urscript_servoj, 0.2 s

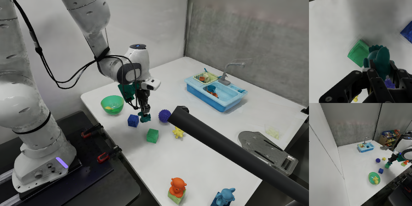R joints -3 10 -1 -151 -9 161 24, 424 -28 177, -1 -5 -100, 30 95 -5, 26. Camera 62 -545 752, 50 60 -63, 77 -64 0
servoj([-0.0536, 0.1712, -0.0120, -2.6422, -0.1643, 2.8087, 0.4147])
rq_move(179)

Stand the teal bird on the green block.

servoj([-0.0739, 0.2712, -0.0678, -2.5687, -0.1526, 2.8382, 0.3189])
rq_move(255)
